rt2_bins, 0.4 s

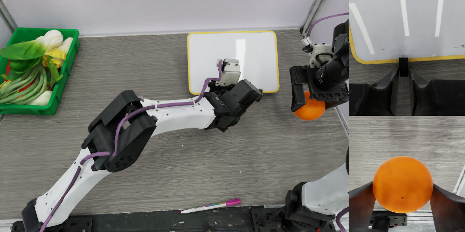R 277 -390 131, 29 0 -96, 0 -100 0, 77. L 382 -153 53, 90 -2 -44, -6 -99 -9, 13. Camera -120 -3 723, 54 -2 -84, -5 -100 -1

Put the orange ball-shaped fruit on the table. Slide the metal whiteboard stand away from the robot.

0 128 128 128 128 128 128 153 145 111 127 128 126 126 255
